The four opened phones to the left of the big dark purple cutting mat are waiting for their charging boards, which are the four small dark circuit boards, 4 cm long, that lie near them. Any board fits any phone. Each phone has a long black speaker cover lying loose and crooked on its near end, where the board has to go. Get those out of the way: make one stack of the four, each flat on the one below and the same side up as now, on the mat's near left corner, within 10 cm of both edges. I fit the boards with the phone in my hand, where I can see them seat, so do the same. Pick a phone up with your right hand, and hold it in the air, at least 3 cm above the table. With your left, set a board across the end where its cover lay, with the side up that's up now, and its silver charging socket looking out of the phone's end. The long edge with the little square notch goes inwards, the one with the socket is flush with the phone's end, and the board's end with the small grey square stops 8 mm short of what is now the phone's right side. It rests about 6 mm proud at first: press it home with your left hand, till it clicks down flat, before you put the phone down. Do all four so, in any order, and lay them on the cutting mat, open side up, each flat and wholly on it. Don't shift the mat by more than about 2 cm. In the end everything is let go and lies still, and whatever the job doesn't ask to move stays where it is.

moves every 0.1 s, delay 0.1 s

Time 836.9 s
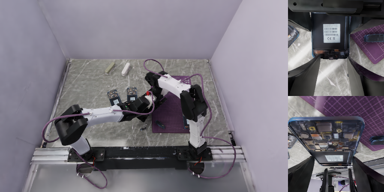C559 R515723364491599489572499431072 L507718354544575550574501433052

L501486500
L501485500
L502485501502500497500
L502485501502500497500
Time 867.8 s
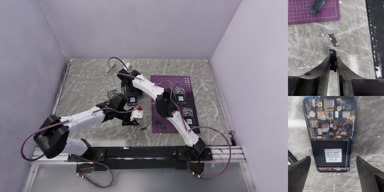C559 R487733390500596527600498507086 L497715335579561490488499401014

R498507502
R498506502
R498504502
R498504501
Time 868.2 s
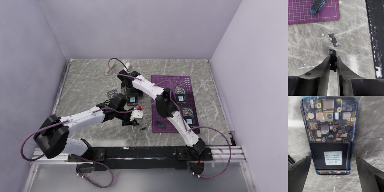C559 R487735390500596528600498507085 L497715335579561490488499401014

R499504501
R499504500
R499503500
R499503500
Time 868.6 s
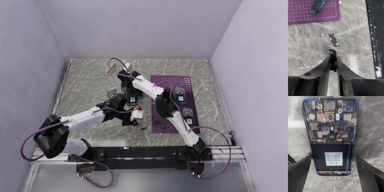C559 R486735390499596528600499507085 L497715335579561490488499401014

R499503500
R500503500
R500503500
R501503499
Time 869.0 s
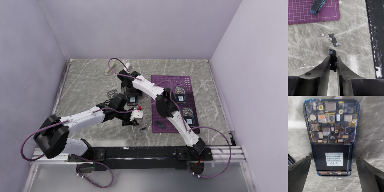C559 R486735390499596529600499507085 L497715335579561490488499401014

R500503499
R501503499
R501503500
R501503500
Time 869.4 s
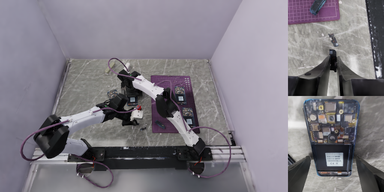C559 R486735390499596529600499507086 L497715335579561490488499401014

R501503499
R501502499
R501502499
R501502500
R501502500
R501502499
R501502499
R501502499
R501502500
R501502500
R500502499
R500502499
R500502499
R501503500
R501503500
R501503500
R501503500500501499486
R501503500500501499486
R501503500500501499489
R501503500
